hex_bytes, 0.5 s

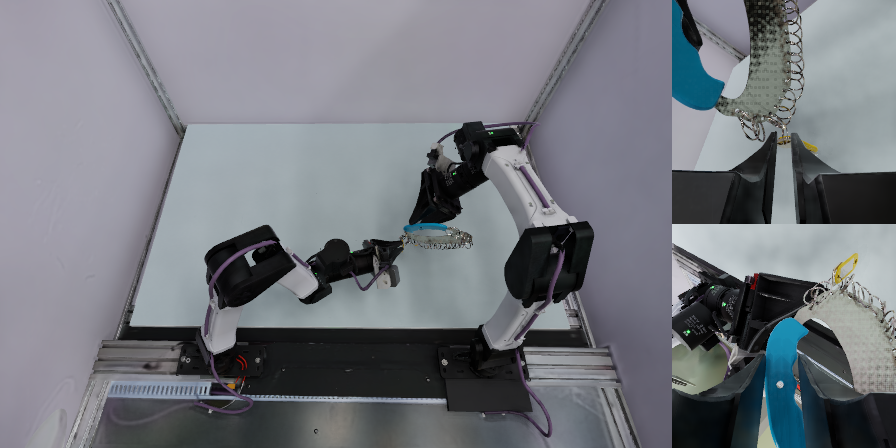R 173 732 442, -63 77 -4, 77 63 -3, 27. L 140 829 424, 96 3 28, 18 70 -69, 10. Camera 939, -2 86 51, 100 2 0

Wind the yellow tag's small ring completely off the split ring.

800800800800800800FFF7E77FE8297FF7FF805E3C
